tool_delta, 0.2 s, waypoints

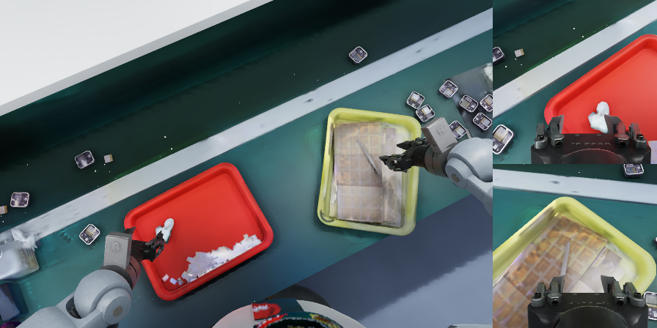R 358 1131 357, -26 90 36, 82 1 57, 54. L -233 1124 159, 6 85 52, 99 1 -14, 62. Camera 1197, 0 96 28, 100 0 0

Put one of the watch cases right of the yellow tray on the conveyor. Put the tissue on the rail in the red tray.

R492531494502501495511 L489459494496511511501
